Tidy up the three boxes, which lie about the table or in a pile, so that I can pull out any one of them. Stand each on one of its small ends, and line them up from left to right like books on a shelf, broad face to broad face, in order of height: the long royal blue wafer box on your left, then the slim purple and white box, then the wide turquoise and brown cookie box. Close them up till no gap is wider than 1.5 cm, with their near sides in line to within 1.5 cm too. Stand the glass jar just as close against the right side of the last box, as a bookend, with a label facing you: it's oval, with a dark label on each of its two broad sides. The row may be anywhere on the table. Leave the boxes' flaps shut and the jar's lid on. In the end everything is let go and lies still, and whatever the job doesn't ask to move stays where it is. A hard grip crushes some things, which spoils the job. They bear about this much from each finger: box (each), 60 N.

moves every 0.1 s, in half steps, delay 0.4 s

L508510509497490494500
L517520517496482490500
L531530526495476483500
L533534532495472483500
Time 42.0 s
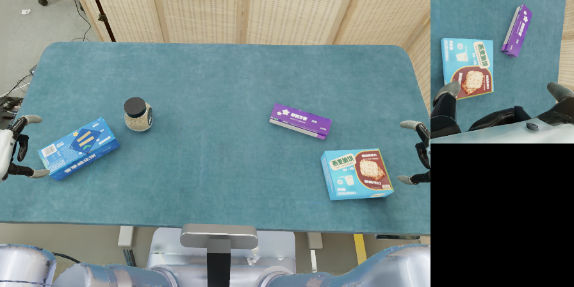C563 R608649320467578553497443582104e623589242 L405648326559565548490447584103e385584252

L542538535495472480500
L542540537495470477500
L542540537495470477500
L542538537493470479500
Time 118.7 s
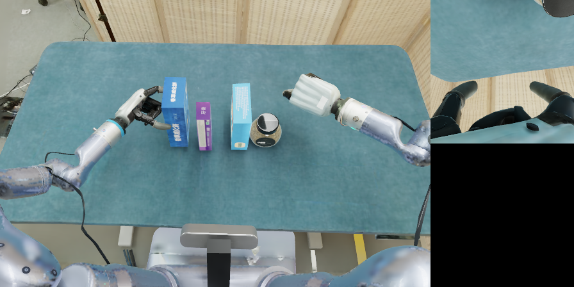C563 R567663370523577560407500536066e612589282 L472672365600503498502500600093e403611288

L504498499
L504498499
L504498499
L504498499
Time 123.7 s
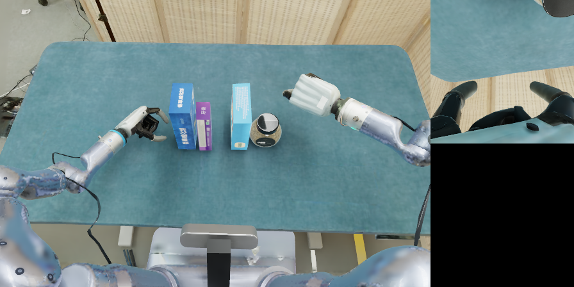C563 R567663370523577560407500536067e612589282 L464699366593536495505503600047e411620290

L508506506501496518500
L514502506500496514500
L514496506501496507500
L510500504501496510500
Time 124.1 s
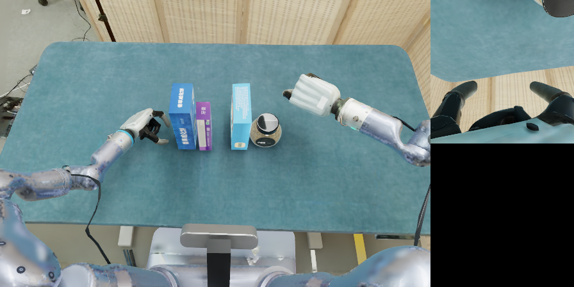C563 R567663370523577560407500536067e612589282 L465703365585552496502504600047e408619289

L511502506501496516500
L515502504501496516500
L511498503501498507500
L504496504
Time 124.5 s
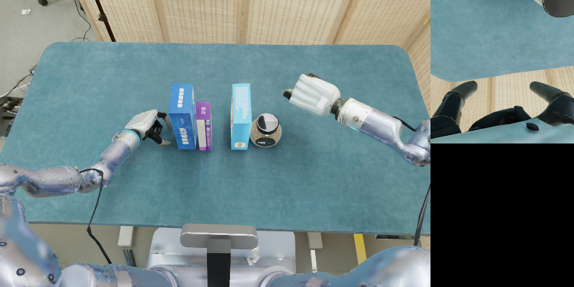C563 R567663370523577560407500536067e612589282 L466705365578563497501504600047e410618291

L500496506
L498494507
L498494507
L499496504
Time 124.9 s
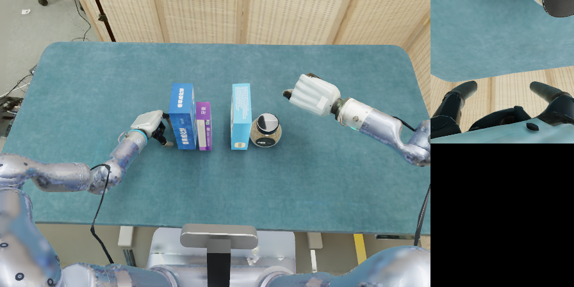C563 R567663370523577560407500536067e612589282 L468707365571571497500504600047e414617295

L499496504
L500496503
hold
hold
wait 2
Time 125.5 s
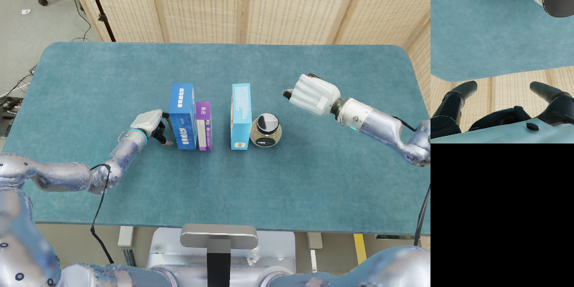C563 R567663370523577560407500536067e612589282 L468706366571571498499504600047e414617295

L511502503
L523506503
L531506500
L530502499
L530500499
L535500499
L541500496
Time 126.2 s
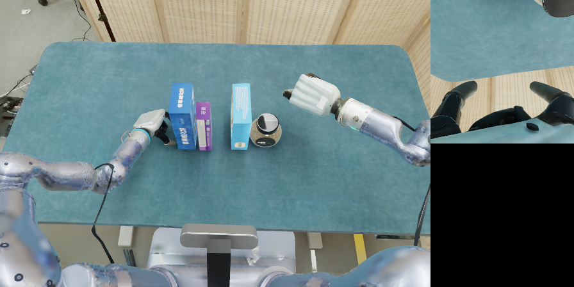C563 R567663370523577560407500536067e612589282 L470707366571570498499504600047e415618296

L544500496
L543502495
L537502495
L530502496
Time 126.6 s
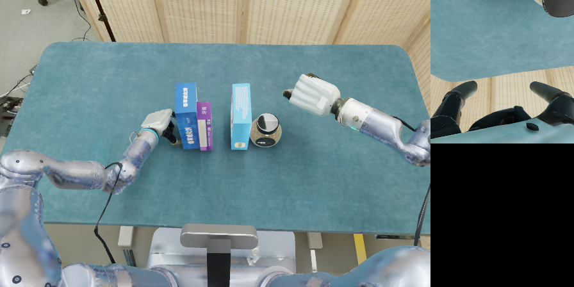C563 R567663370523577560407500536067e612589282 L476707366570571499498503600047e420619298

L518502496
L516502496
L517502497
L521500496
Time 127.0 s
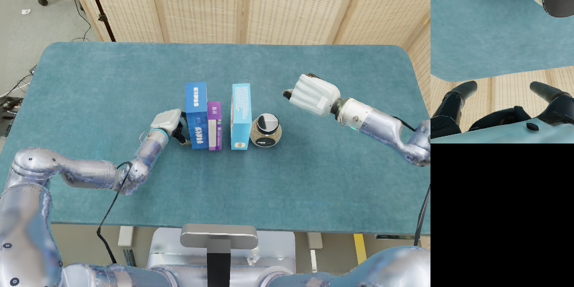C563 R567663370523577560407500536067e612589282 L482707366571571499498503600047e423620299

L517500495
L516502496
L521502496
L517502495
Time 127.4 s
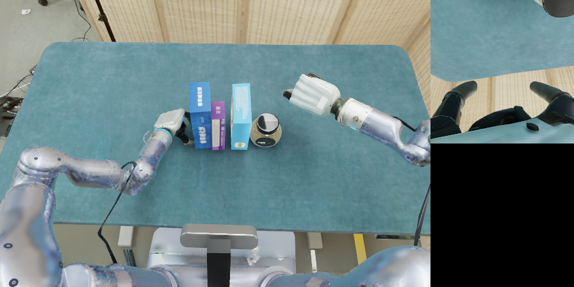C563 R567663370523577560407500536067e612589282 L485707366571571499498503600047e425621300

L510502496
L506502497
L504502496
L504502496
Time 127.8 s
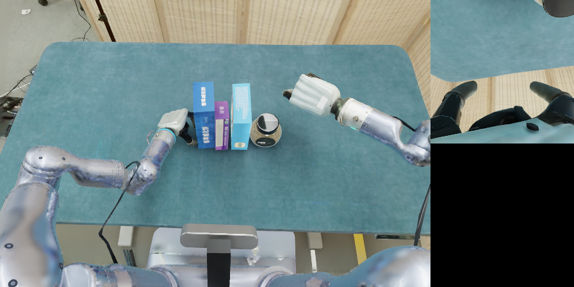C563 R567663370523577560407500536067e612589282 L488707366571571499498503600047e427621301

L504502496
L504502496
L504502496
L503502497
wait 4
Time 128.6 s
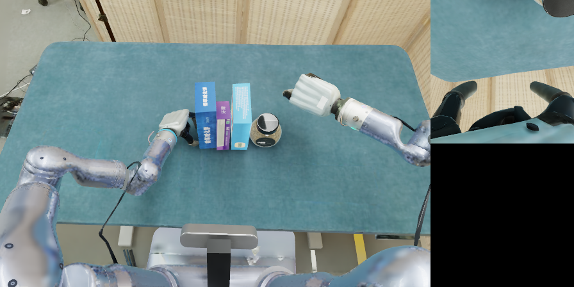C563 R567663370523577560407500536067e612589282 L488707366571571499499503600047e428621301

L484494501
L467490501
L449476505501498501540
L441466505501498501540
L439458506501498501519
L438456505501498501506
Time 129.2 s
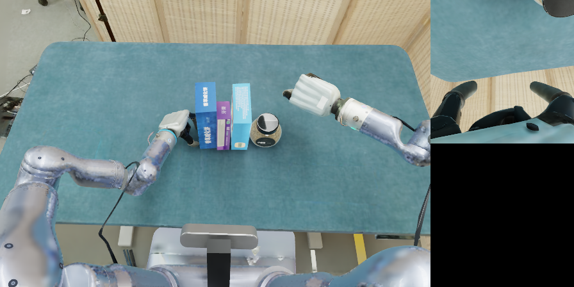C563 R567663370523577560407500536067e612589282 L488706365571570497500504600047e426620300

L441454505
L442454503
L465472504
L486490505
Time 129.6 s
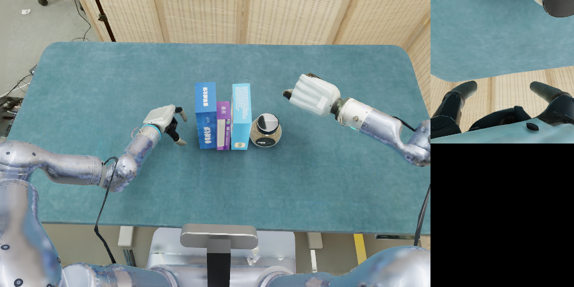C563 R567663370523577560407500536067e612589282 L479700365571570498499504600075e418614300

L499496501
L496496504
L496496504
L494496506
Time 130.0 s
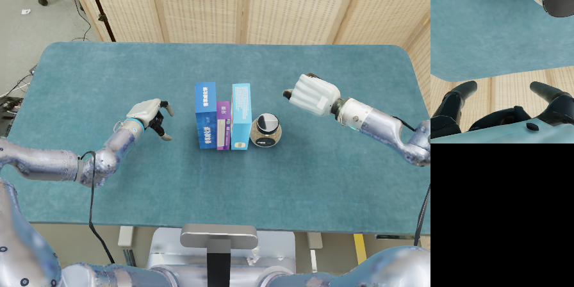C563 R567663370523577560407500536067e612589282 L469693366571571498499504600075e410606298

L496496504
L497498503
hold
hold
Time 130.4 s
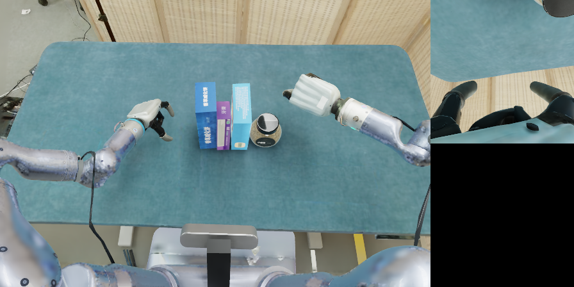C563 R567663370523577560407500536067e612589282 L469693365571570498499504600076e410606298

hold
hold
hold
hold
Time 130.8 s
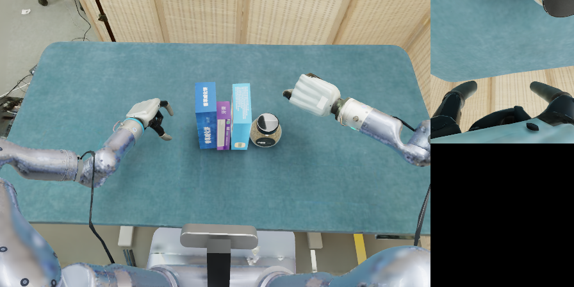C563 R567663370523577560407500536067e612589282 L469693366571570499499503600076e410606298

hold
hold
hold
hold
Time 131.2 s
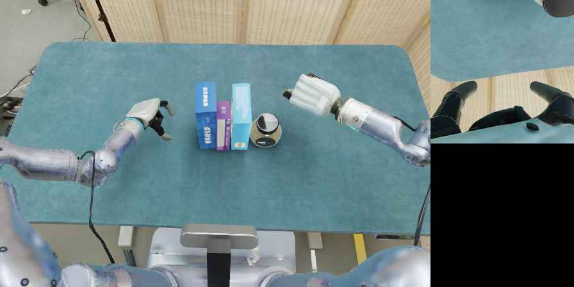C563 R567663370523577560407500536067e612589282 L469692366571570499499503600076e410606298

hold
hold
hold
hold
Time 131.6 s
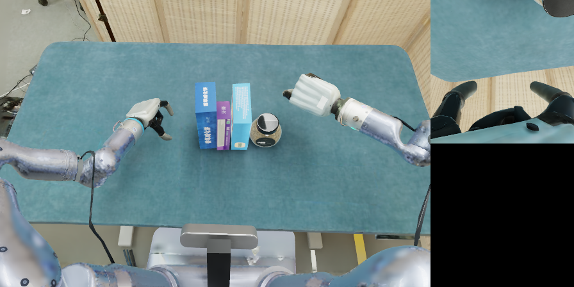C563 R567663370523577560407500536067e612589282 L469692366571570499499503600076e410606298

done
